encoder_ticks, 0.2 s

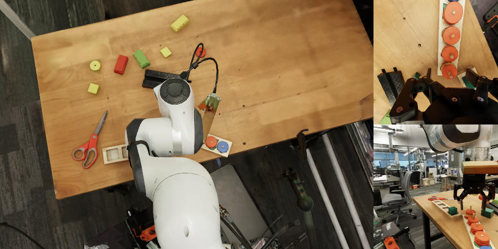R joints -23 -13 3 -155 1 142 -65, 375 -137 55, 0 -2 -100, -70 71 -2, 73. Camera 119 -40 1118, 23 -11 -97, -44 -90 0
1790,1896,2080,281,2062,3669,1304,73

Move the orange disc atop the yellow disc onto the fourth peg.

1797,1914,2085,282,2079,3681,1324,73
